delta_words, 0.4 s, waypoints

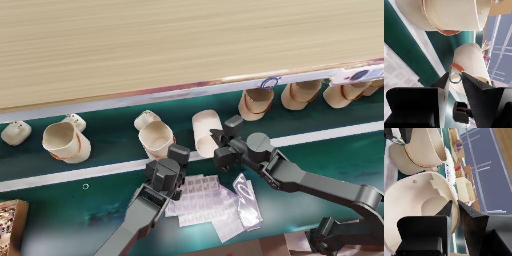R 68 641 323, -68 29 67, 3 -91 41, 6. L -25 689 244, 33 58 74, 17 -81 56, 17. Camera 822, 0 88 47, 100 0 0

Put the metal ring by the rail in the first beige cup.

R right 0 tipaway 0 close 6 L right 45 up 8 away 9 tipnear 5 ccw 5 tipright 13 close 5
